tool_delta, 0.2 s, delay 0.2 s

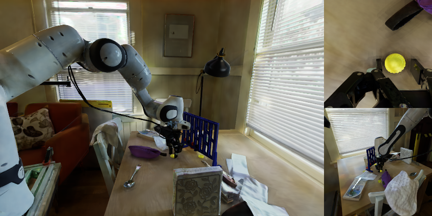R 73 471 838, -1 100 0, -54 -1 84, 48. Camera 484, 0 22 97, 100 -1 0

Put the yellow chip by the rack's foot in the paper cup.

R499499501500500500496
